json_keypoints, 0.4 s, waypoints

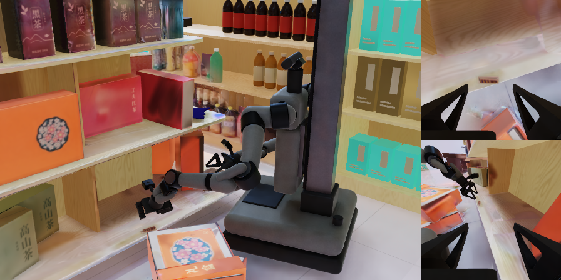R 376 1 167, 61 77 -19, 79 -62 -1, 89. L 498 342 82, 47 -33 -82, -59 -81 -1, 89. Base. Camera -380 1756 1002, 38 -86 -34, -92 -40 0
{"right": {"points": [302.8, -91.7, 190.8, 332.6, 34.7, 168.0, 418.4, -32.9, 167.0]}, "left": {"points": [442.3, 381.0, 180.3, 466.1, 297.7, 81.0, 530.2, 385.7, 82.2]}, "base": [0.0, 0.0, 0.000]}

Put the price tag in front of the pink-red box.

{"right": {"points": [302.7, -91.6, 190.6, 332.0, 35.0, 167.9, 418.5, -32.9, 166.8]}, "left": {"points": [460.9, 386.1, 125.8, 485.4, 302.4, 26.8, 549.7, 391.6, 28.3]}}
